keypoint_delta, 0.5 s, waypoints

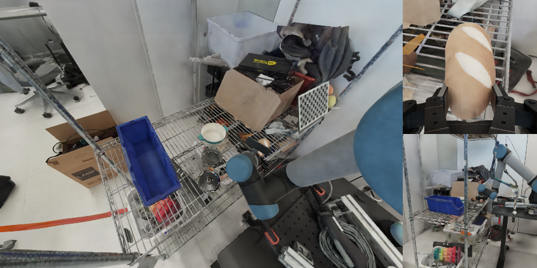R 266 572 359, 52 64 56, 74 -1 -67, 43. Camera 597, 2 76 65, 100 -2 0

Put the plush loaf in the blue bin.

R539406516447559433397557502
